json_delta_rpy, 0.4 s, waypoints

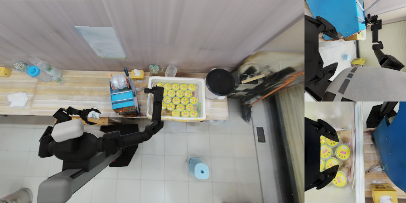R 420 -588 203, 1 0 -100, 99 -12 1, 92. L 205 -30 314, -34 -89 -31, -93 36 0, 92. Camera 90 -529 1456, 22 0 -98, -5 -100 -1

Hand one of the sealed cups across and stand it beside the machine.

{"right": {"position": {"x": -3.1, "y": 21.1, "z": -47.2}, "rotation": {"roll": 0.0, "pitch": 0.0, "yaw": 0.1}}, "left": {"position": {"x": -0.2, "y": 0.0, "z": 0.0}, "rotation": {"roll": -0.1, "pitch": 0.0, "yaw": -0.1}}}
